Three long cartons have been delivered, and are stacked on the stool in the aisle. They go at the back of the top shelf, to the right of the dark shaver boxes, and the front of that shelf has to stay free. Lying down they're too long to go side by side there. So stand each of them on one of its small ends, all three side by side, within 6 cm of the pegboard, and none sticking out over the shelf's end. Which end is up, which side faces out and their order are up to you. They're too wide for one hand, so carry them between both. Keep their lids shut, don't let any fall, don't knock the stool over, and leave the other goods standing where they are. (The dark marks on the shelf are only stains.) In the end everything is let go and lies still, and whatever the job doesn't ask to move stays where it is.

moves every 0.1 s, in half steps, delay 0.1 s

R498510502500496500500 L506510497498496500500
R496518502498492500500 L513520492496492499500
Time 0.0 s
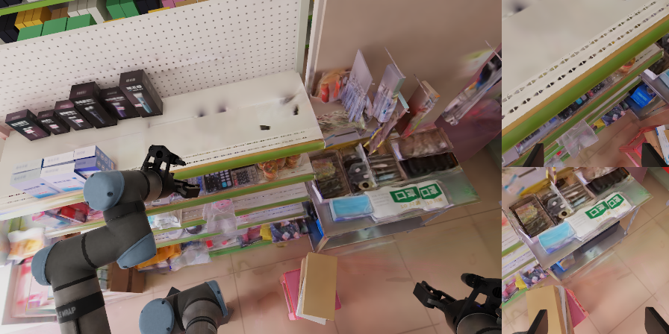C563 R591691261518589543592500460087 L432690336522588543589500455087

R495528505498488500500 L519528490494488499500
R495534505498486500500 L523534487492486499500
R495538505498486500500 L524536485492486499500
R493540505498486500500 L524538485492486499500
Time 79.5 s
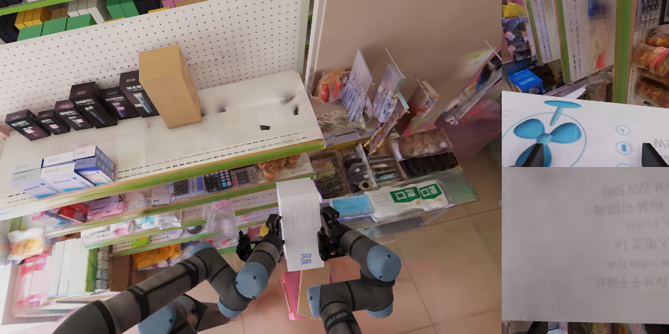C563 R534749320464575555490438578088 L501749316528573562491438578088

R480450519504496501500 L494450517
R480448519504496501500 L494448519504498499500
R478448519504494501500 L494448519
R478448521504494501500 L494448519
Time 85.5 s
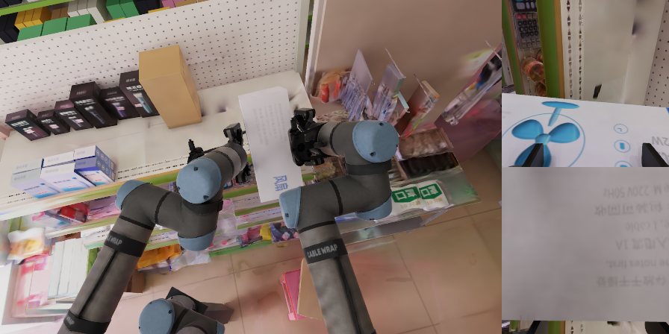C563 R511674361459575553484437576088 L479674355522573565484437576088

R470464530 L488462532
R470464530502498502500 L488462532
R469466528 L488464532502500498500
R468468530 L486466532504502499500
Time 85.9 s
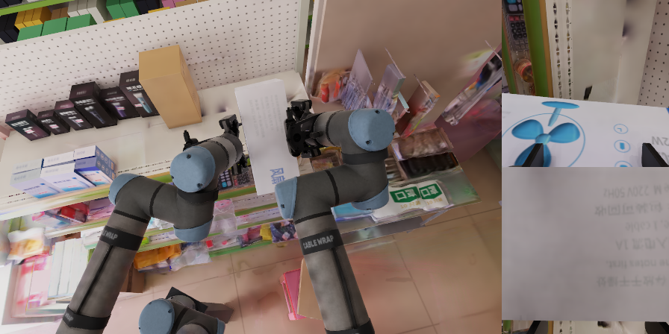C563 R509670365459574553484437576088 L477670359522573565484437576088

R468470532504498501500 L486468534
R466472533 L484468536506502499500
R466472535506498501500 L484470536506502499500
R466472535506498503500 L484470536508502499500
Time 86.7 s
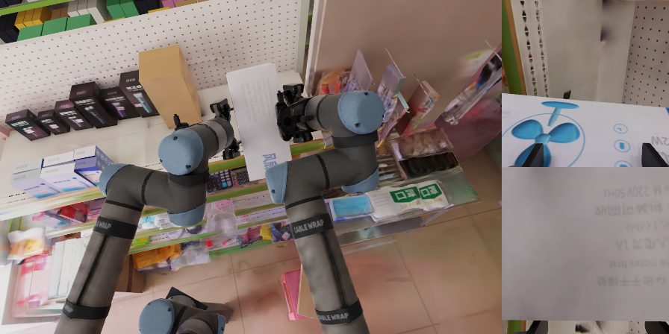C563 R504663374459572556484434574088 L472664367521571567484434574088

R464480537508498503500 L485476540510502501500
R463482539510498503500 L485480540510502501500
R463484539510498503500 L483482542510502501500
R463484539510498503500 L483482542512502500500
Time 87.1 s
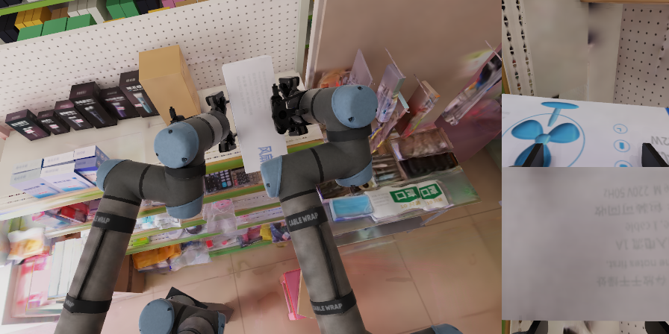C563 R501661379459570558485432572088 L469661372521569570485432572088

R463486539511498505500 L483482542512502500500
R461486539511498505500 L483482542512502500500
R462486537511498505500 L483484540512502500500
R461490539513498504500 L483488540512504500500
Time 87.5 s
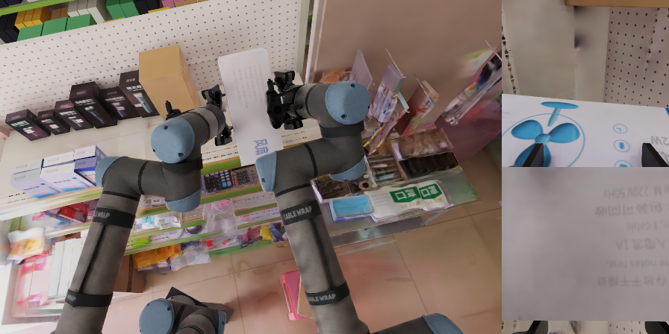C563 R499660384458567561486429569088 L466660377520566573486429569088

R461492539513498504500 L483490540514504500500
R461496539513498504500 L483494542514504502500
R461498539515498504500 L483498542514502502500
R461500539515498504500 L483500542514502502500
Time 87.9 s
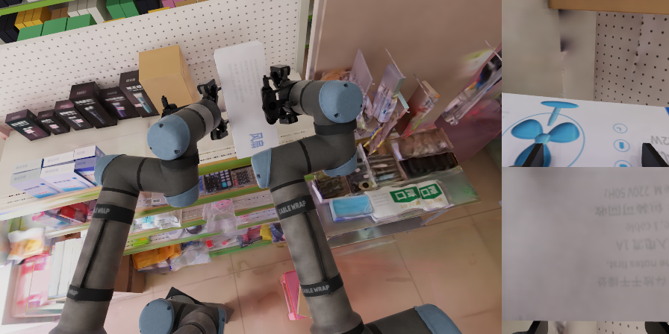C563 R496659389458563565487425565088 L463659382520562576487425565088

R461500539515498504500 L483500542514502502500
R461500539515498504500 L483500542514502502500
R461500539515498504500 L483500542514502502500
R461502539515498504500 L485502542516502502500
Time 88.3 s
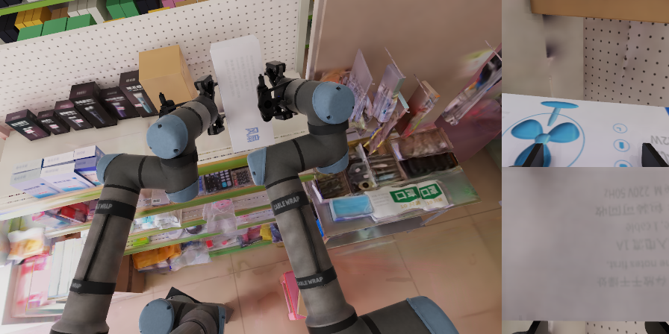C563 R493659394457559568488421560088 L460659388519558579488421561088

R460506537515498504500 L485504542516502502500
R460508537515498504500 L485506540516504502500
R460508537515498504500 L485508540516504502500
R458510538517498504500 L485510540516504502500
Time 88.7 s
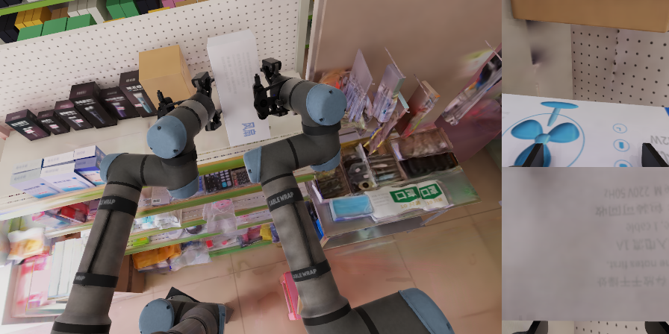C563 R490660399457554572489418555088 L458660393519553583489418556088

R458510538517498504500 L485510540516502502500
R458510538517498504500 L485510540516502502500
R460510537517496504500 L485510540516502502500
R460510537517496504500 L485510540516502502500
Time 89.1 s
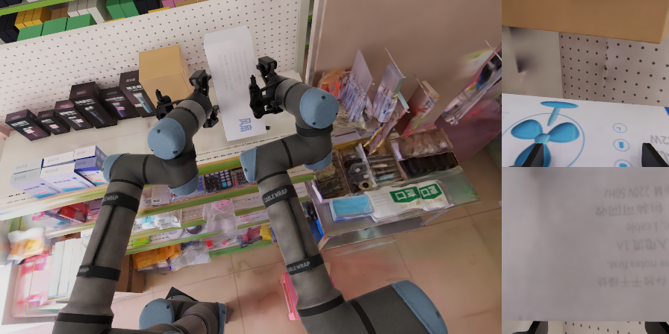C563 R487662404457549576490414550088 L455661398518548586490414550088

R460512535517496504500 L487512540516504502500
R460512535517496504500 L487512540518504502500
R460514535517498504500 L487512538516504502500
R460514535515498504500 L487514538516502502500
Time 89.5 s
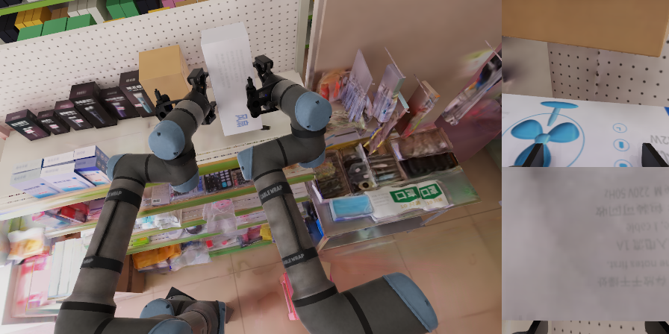C563 R485663409456543579491411544088 L452663403518543589491411544088

R460514535515498504500 L487514538516502502500
R460516535515498504500 L487514538516502502500
R460516535515496504500 L487514538516502502500
R460516535517496504500 L487516538516504502500
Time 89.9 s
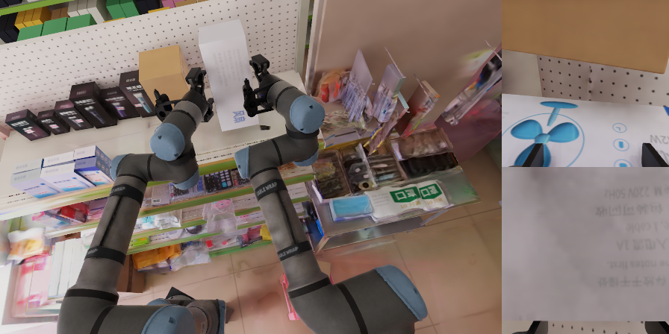C563 R482665414456538581492408538088 L449665408517537591492408539088

R460516535515496504500 L489516538516504502500
R460516535515496504500 L489516538517504504500
R460516533515498504500 L489516538514502502500
R460516533515498504500 L489516538514502502500
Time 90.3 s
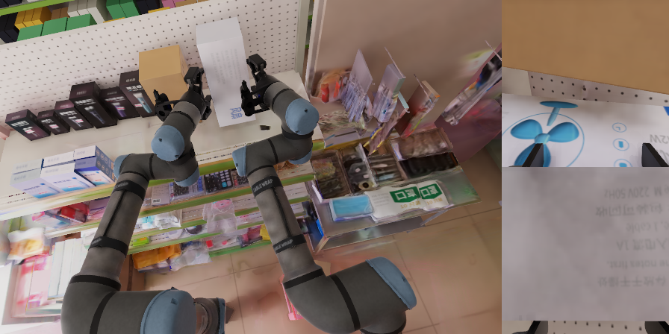C563 R479668419455532583494406533088 L447667413517531593493406533088

R460516533513498504500 L488516536512502502500
R460514531512496502500 L490516535512502502500
R461514529510496503500 L492514533510502503500
R465512525508496503500 L494512529508504501500
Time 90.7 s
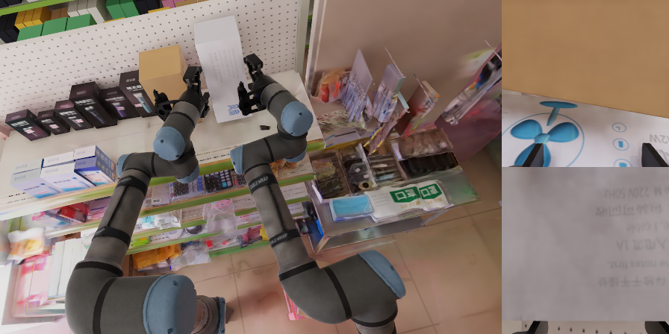C563 R477670424455527585495404528088 L444669418516526595495404528088

R466512520508496503500 L497512525508504501500
R468510518506496501500 L499510522506504501500
R470510514506496501500 L500512518506504501500
R471510512 L500510516
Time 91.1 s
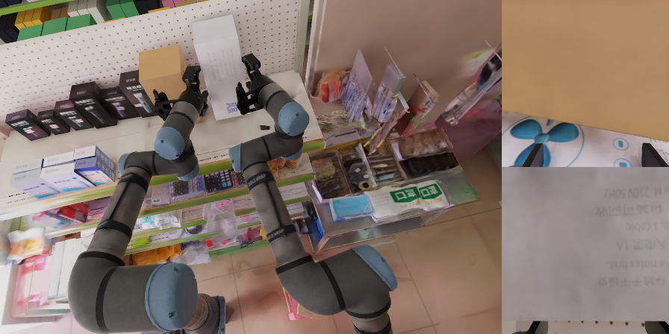C563 R475672428455524586495403525088 L443671421517524596495403525088

R471510510 L502510516
R473508509 L502510514
R473506508 L503508512
R472506506 L503508512
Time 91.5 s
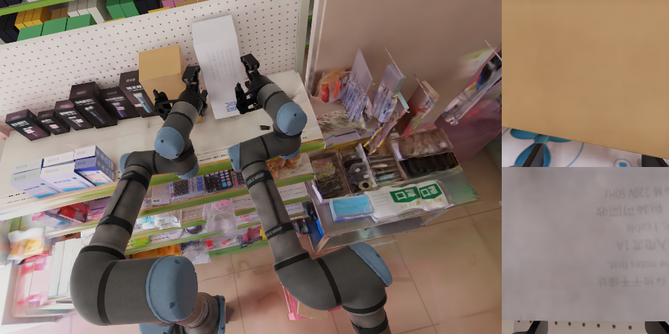C563 R474674430454523586495403524088 L442673423517523596496403524088

R474506505502498502500 L505506509504502499500
R476504503 L505504507
R478504501 L507504505
R477504497 L508504503
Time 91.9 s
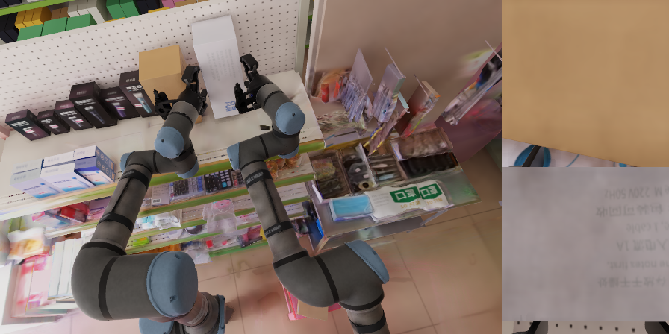C563 R473675431455523586495403523088 L441674425517522596496403523088

R479504497 L508506501
R479506495 L508506499
R479506495 L510508499
R479508495 L510508499
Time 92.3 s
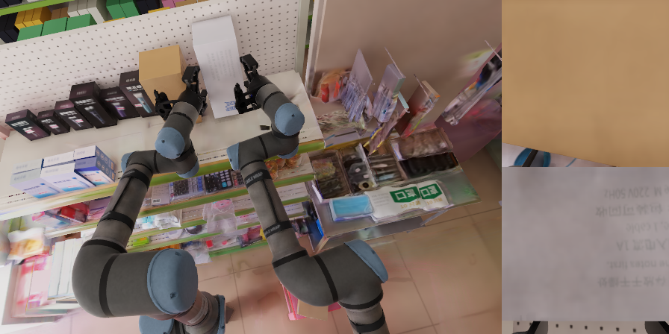C563 R473675432455522586496403523088 L441675425517521596496403522088

R479506495 L510508499
R479506493 L510508499
R479508493 L510508499
R479510493 L510510499
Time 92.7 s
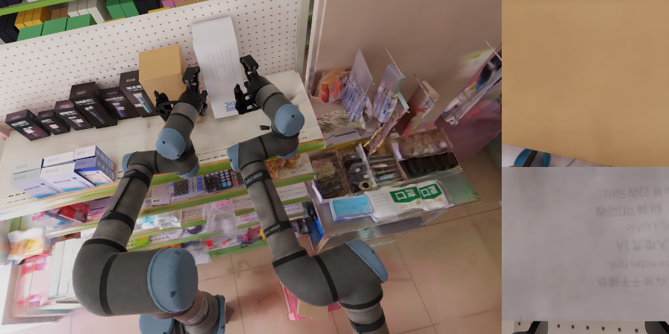C563 R473676432455522587496403522088 L441676425517521596496402522088

R479510495 L510512499
R479510495 L510512499
R479510495 L510512499
R479508495 L510510499
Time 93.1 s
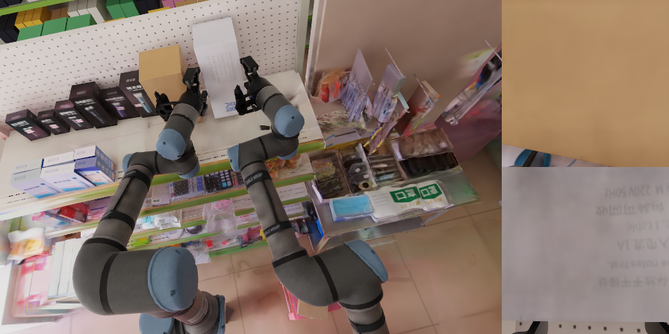C563 R473677432455522587496403522088 L441676425517520596496402521088

R479506495 L510510499
R479506495 L510508497
R479504495 L510506497
R479504493 L510506497
R479504493 L510506499
R479504493 L510506499
R479504493 L510504499
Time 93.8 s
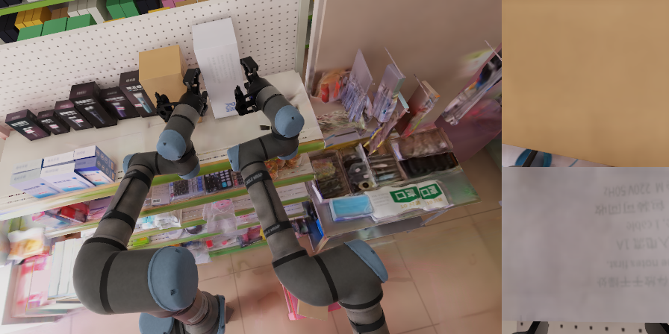C563 R473678432455522587496403522088 L441677425517521596496402521088

R479502493 L510504499
R479500493 L510502499
R479500495 L510502499
R479500495 L510502499
R479500495 L510502499
R479500493 L510502499
R479500493 L510502499
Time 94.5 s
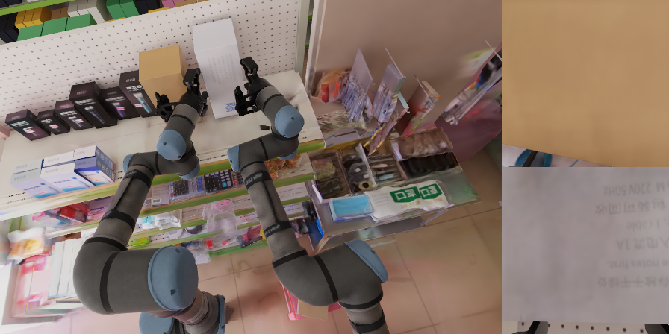C563 R473678432455522587496403522088 L441677425517521596496402522088

R479500493 L510502497
R485500494 L501502496
R494500497 L495502495
R500500498 L489502493
R506498499 L483500492
R513498488 L486498482
R520498479 L488498471498500500500
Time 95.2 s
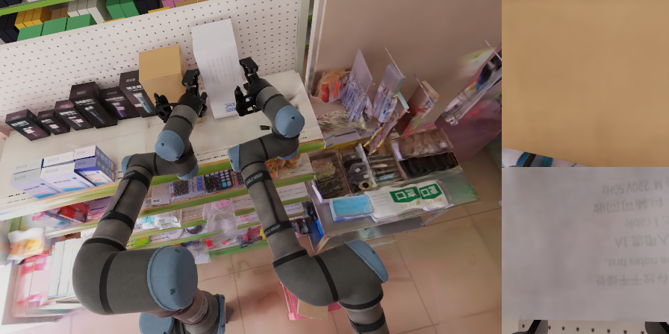C563 R473678431454522586496403523088 L440678425518521596496403522088

R522498469498498500500 L491498463
R523492459 L496498456496500501500
R522492455496500499500 L498498452496500499500
R522492453 L500498450
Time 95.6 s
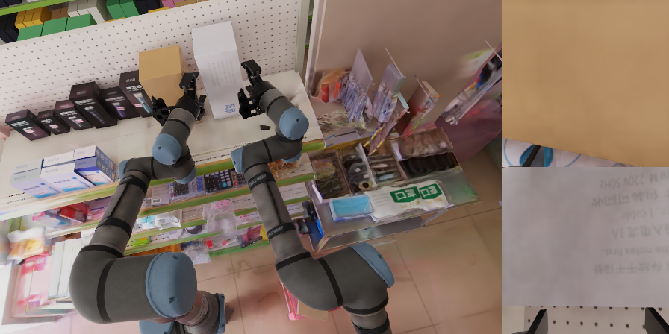C563 R475679429453523585495403523088 L439678421518522596496403523088

R522492453 L500498450494500499500
R522492453496500499500 L500498450
R522494455 L500500450494500499500
R522498453494498499500 L502502449494500499500
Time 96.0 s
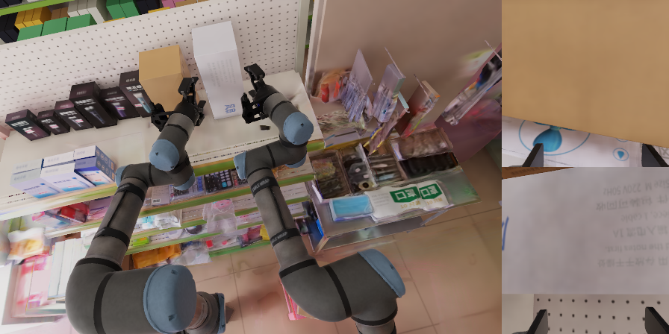C563 R478679423454525585495403525088 L439678415518524595495403525088

R520500453492498499500 L504504449492500499500
R520502453492498499500 L504506449492500499500
R520502453492500499500 L506508451490500499500
R520502453492500499500 L506508451490500497500
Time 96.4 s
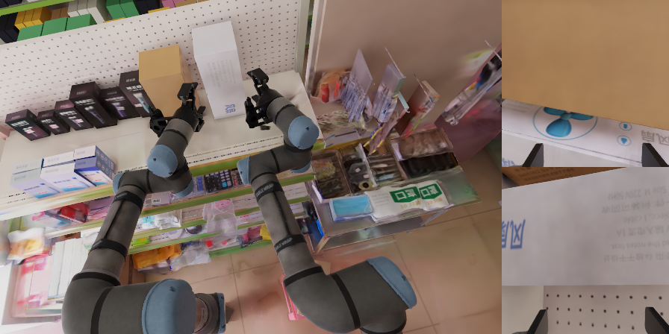C563 R481679418453528584494404528088 L439678409518527595495404528088

R522502453492500499500 L506508451490500497500
R520502453492500499500 L506508451492498497500
R520504453490500499500 L506510451492498497500
R520506455490500499500 L506510451490498497500
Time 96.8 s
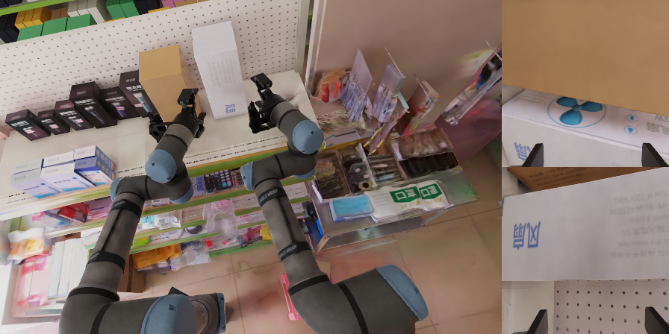C563 R483680413454531583493405532088 L440679404518531593494405532088

R520508455490500497500 L508512451490500497500
R520508455490498497500 L508514451490500497500
R522510455490498497500 L508514451490500497500
R522510453490498497500 L510514450490500497500
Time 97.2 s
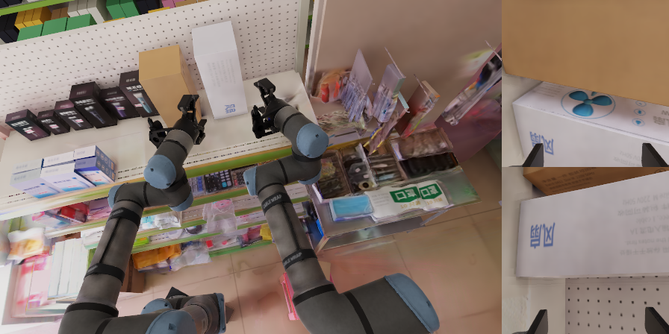C563 R486682407454535581493407536088 L440681398518534592493407536088

R522510453490500497500 L510514452488500498500
R520510453490500499500 L510514452488500500500
R520510455488500500500 L510516452488500500500
R520512455488500500500 L510516454488500500500
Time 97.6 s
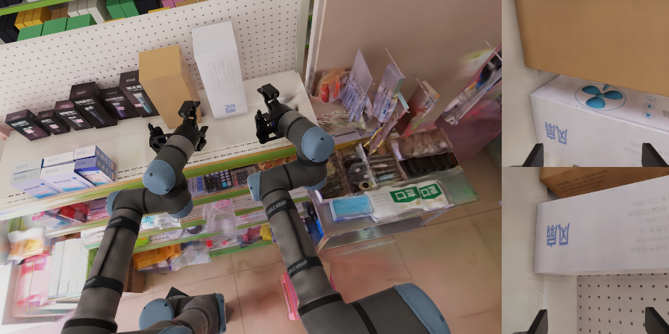C563 R488683402454539580491409540088 L441682393518539590492409540088

R520512455488500498500 L512518454490500497500
R520514455488500498500 L512518454490500497500
R520514455490500497500 L512518454490498497500
R521514457490500497500 L512520454488498498500
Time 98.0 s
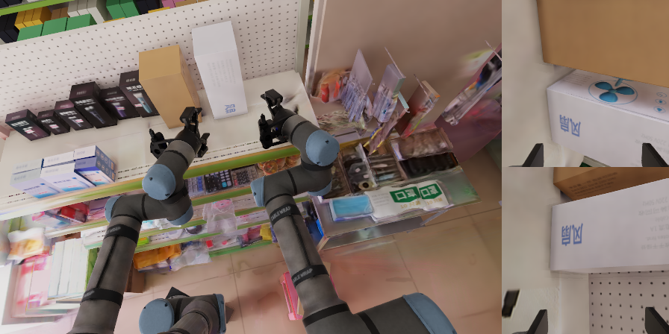C563 R491685397454544577491411545088 L443684387519543589491411545088

R521514457490498497500 L512520454488498498500
R521514457490498497500 L512520454488500498500
R521516457490498497500 L513520456488500498500
R521518457490500499500 L513522456490500497500
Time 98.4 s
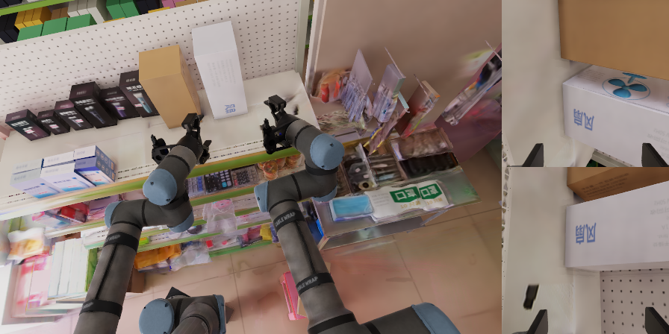C563 R493688392455548575489413549088 L444687382519547586490413549088

R521518457490500499500 L513522456490500497500
R521520459490500499500 L515524456490500497500
R521520459490500499500 L515524458490500497500
R521520459490500497500 L515524458490500497500
